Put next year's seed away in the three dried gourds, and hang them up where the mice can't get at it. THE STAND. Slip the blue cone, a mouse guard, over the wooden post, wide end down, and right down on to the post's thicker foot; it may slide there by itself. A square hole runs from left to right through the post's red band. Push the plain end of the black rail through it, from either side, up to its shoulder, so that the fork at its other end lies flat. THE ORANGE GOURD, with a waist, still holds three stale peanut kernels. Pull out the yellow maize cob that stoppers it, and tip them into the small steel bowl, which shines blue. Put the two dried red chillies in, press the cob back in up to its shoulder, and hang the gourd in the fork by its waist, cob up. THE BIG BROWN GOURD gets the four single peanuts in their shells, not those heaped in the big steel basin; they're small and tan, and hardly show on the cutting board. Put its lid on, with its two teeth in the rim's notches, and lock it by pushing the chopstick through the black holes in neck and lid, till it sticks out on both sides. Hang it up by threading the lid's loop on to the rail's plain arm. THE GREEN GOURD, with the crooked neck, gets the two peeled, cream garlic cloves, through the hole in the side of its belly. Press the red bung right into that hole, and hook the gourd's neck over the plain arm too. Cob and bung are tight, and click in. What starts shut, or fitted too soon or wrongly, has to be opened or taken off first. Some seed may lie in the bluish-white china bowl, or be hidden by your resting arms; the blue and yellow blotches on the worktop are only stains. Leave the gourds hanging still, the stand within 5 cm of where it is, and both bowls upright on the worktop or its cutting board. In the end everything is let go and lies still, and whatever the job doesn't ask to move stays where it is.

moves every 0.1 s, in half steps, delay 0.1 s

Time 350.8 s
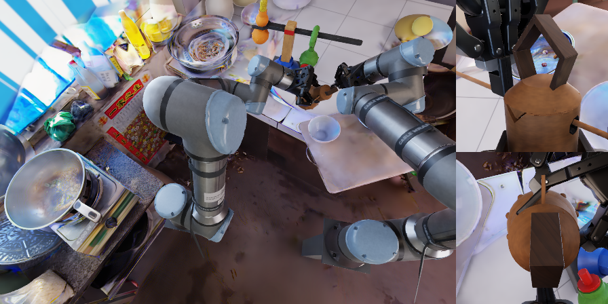C565 R580690401464584540449446567003 L570698397580560501474536410058

R495500496
R496500499
hold
hold
hold
R498502499501500498523
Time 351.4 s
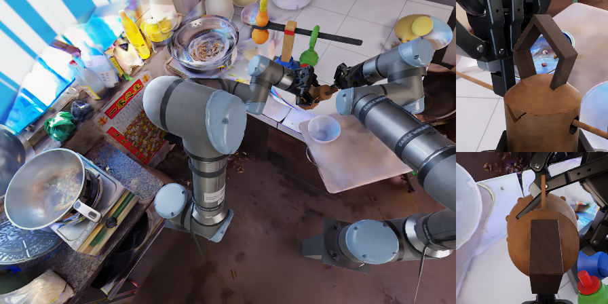C565 R579690401464584540449446567003 L570698397580560501474536410058

R500500500501500498523
R500500500501500498523
R500500500500500500523
R515458484500500500540
R529416468500500500534
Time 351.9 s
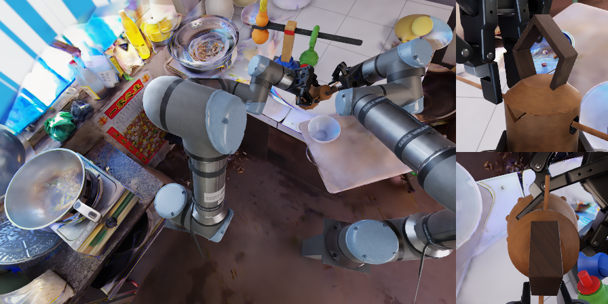C565 R579689401464584540448447567026 L570698397580560501474536410058

R529414468500500500534
R523426475500500500533
R515452484500500500519
R507472492500500500505
R503484497
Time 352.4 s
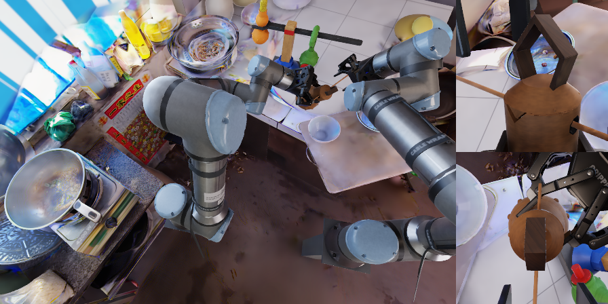C565 R582679397464585540448447567060 L570698397580560501474536410058

R503492499
R502496501
hold
hold
hold
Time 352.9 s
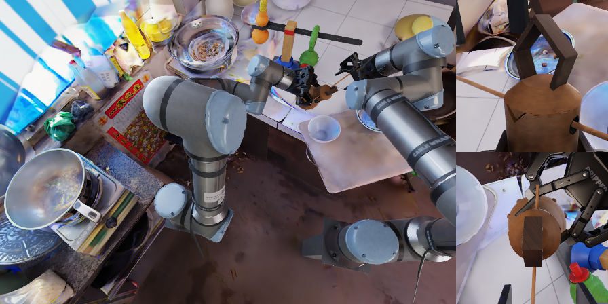C565 R583678397464585540448447567060 L570698397580560501474536410058

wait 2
R525500512499510504500
R596492535493536506500
R688484558487568512500
R774476568482596519500
R739482554485582516500
R756482542485586518500
R716486524488572515500
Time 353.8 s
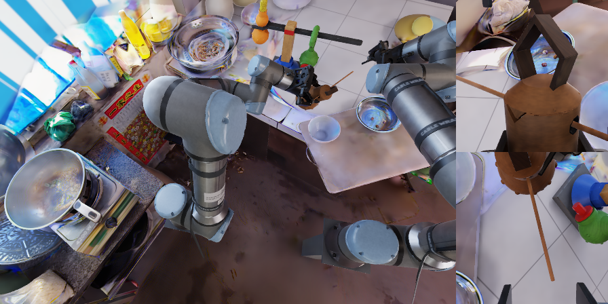C565 R609676405473585545476449582060 L570698397580560501474536410058

R658490512492552510500
R603494506495534507500
R556498500497518503500
R528500500499508502500
R513500499
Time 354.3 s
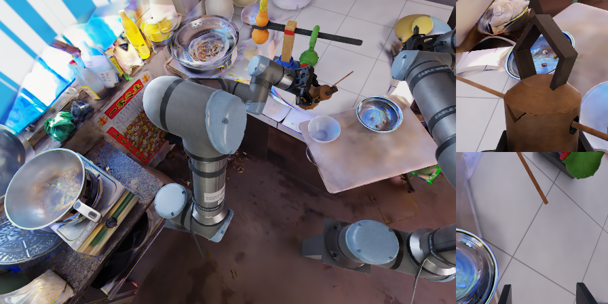C565 R631675407480586548500451587060 L570698397580560501474536410058

R506500500
hold
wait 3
L505500504
L516500519498494499490
L534498539497488497490
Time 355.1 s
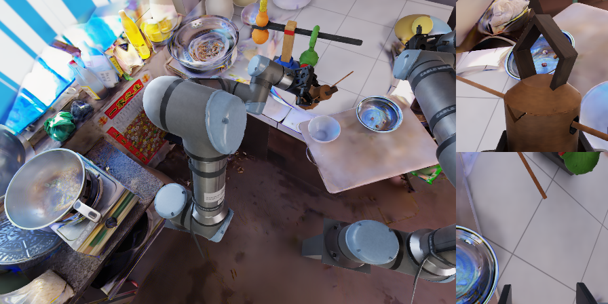C565 R633675407481586548502451587060 L570698397580560501474536410058

L555500564493478495490
L576500585492470493490
L596500602490464487490
L613502612488458482490
L625502615483454476490
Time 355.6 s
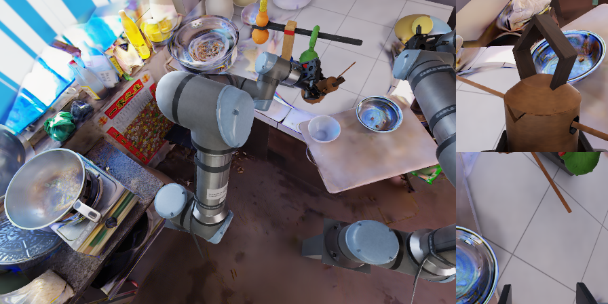C565 R632675407480586548501451587060 L580697409581557510488533406058

L631502611481454471490
L632502603481454467490
L628504590480456464490
L619504576480460462490
L603506559480466464490
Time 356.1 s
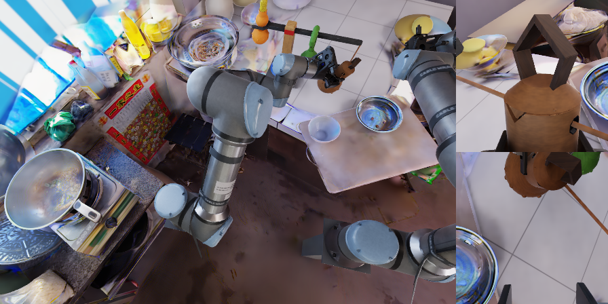C565 R632675407480586548501451587060 L600697425585546525515524404058

L586506544483474467490
L562504528486482475490
L540504518491488484490
L522504511495494492490
L510504506498496495490
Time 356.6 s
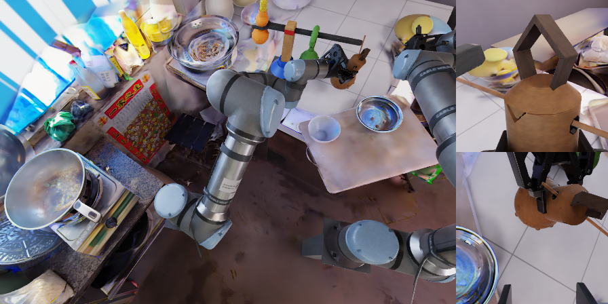C565 R632675407480586548501451587060 L610698430588536531528514405058

L506504502
L504504501
hold
hold
hold
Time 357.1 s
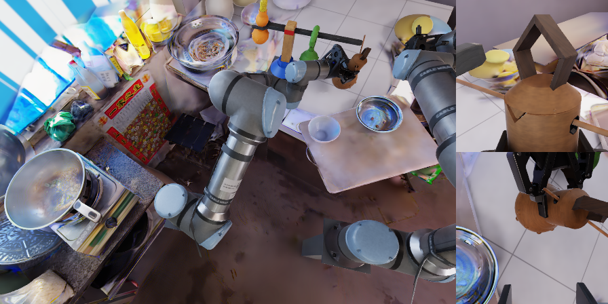C565 R632675407481586548501451587060 L611698430588535532529513405058

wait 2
L513498511498498495490
L542498536491490484490
L568498556486484471490
L574498559483482467490
L559500547487486473490
L538500530490490481490
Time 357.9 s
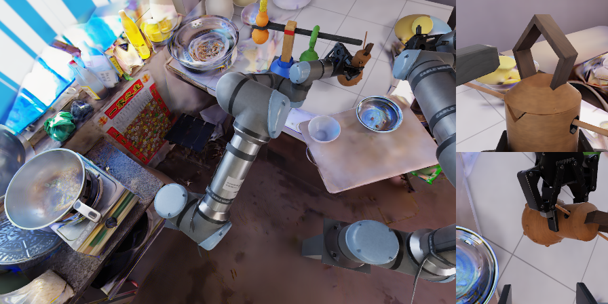C565 R632675407481586548501451587060 L619698437589527536536504407058

L519500516494496489490
L510500508498498495490
L505500504
hold
hold
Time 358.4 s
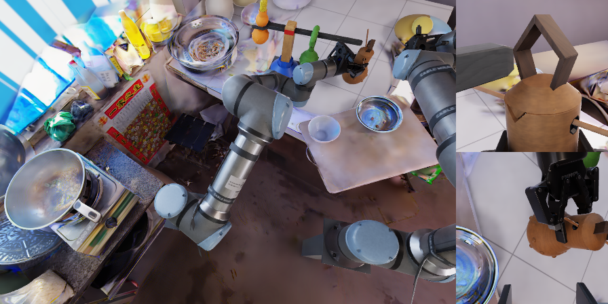C565 R632675407481586548501451587060 L621698439590524537538500408058

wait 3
L490494498
L479488498
L469486503
L460482508
L458486514
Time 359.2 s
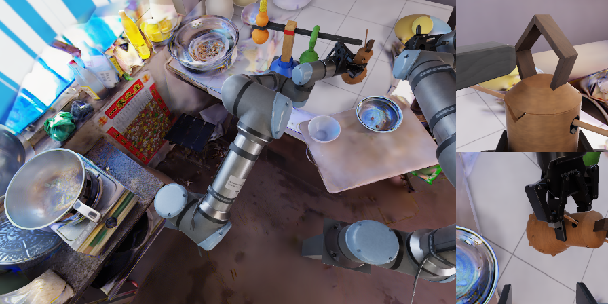C565 R632675407481586548501451587060 L620698439590524537538500408058

L457488518503500499490
L456490519
L458492520
L460492519505500498490
L465494519
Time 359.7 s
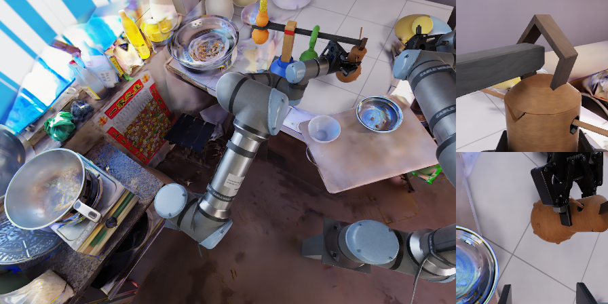C565 R632675407481586548501451587060 L613697441590524537538501408058

L468494516
L471494514
L473494513
L476494512503500499490
L479494511
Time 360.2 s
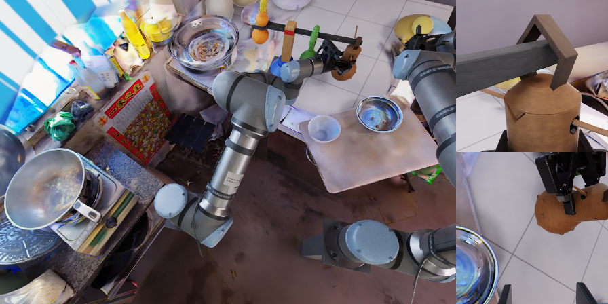C565 R632675407481586548501451587060 L609697443590523538538502408058

L479494511
L481494510
L484494507
L487496506503500499490
L489498506
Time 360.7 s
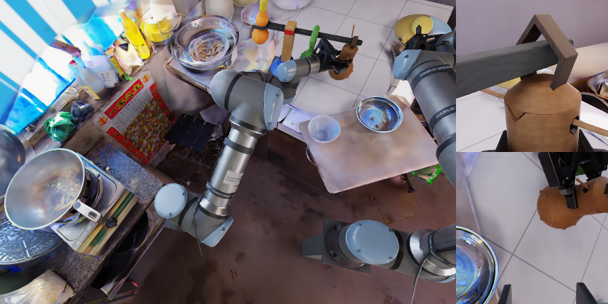C565 R632675407481586548501451587060 L606697445590522538538502408058

L490500505
L492502505
L492504505
L492506505
L492508503
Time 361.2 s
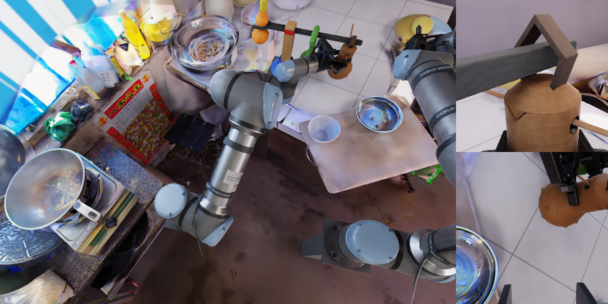C565 R632675407481586548501451587060 L605697445590521538538503408058

L492508503503500499490
L494506504
L495508502
L497508503
L497508501
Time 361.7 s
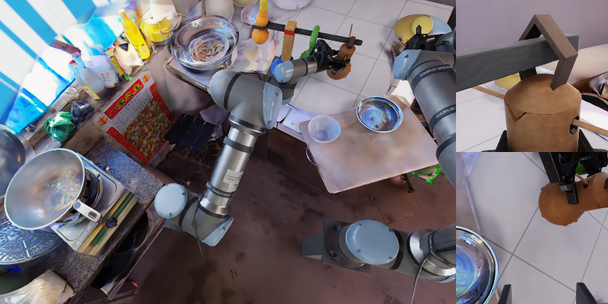C565 R632675407481586548501451587060 L604698446590521538538504408058

L497508501
L497508501
L497508501
L497506501
L497504501
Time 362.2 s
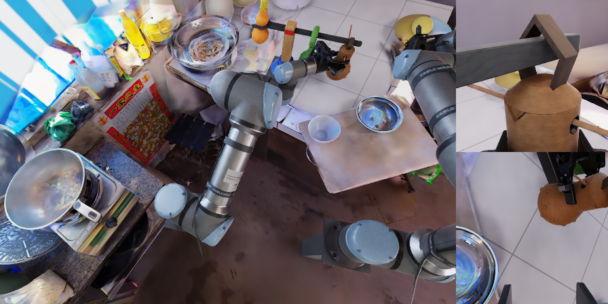C565 R632675407481586548501451587060 L604699446590520538538504408058

hold
hold
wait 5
L500500500500500500522
L500500500500500500522
L500500500500500500522
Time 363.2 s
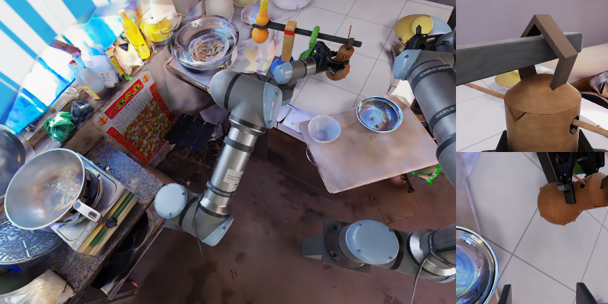C565 R632675407481586548501451587060 L604699446590520538538504408058

L500500500500500500521
L489498496500500500515
L480494490
L469492486
L464484482
